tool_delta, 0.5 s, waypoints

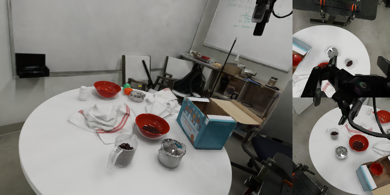R 279 -34 475, -3 95 -31, -64 -25 -73, 84. Camera 485, 10 41 90, 97 -24 0

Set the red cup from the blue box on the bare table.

R480442537502493523500
